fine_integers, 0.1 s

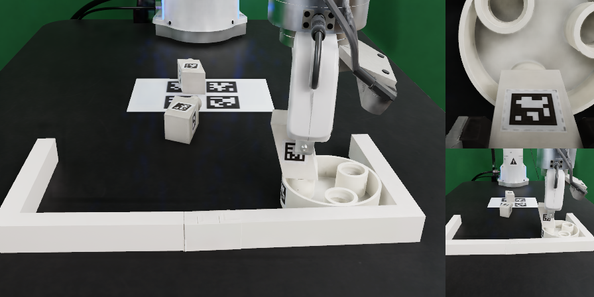R 589 62 78, 0 -1 -100, 97 -25 0, 35. Camera 1060 -76 312, -88 10 -47, 11 99 2
58860,6171,7757,24781,19206,-29,3461

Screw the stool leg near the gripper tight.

58849,6258,7659,27009,16039,-95,2400
